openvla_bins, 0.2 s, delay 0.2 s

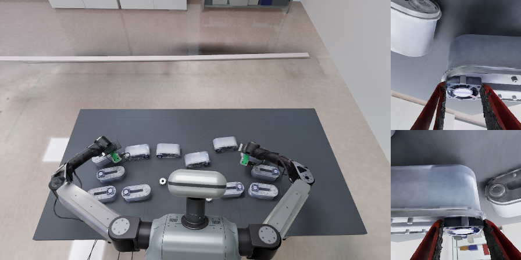R 316 123 1363, 11 11 99, -93 -33 14, 38. L -496 117 1341, -17 20 96, -84 48 -25, 38. Camera 1303, 2 -57 -82

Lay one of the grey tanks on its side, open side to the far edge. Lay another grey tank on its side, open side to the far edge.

134 122 122 137 128 157 0 122 125 121 140 123 100 0
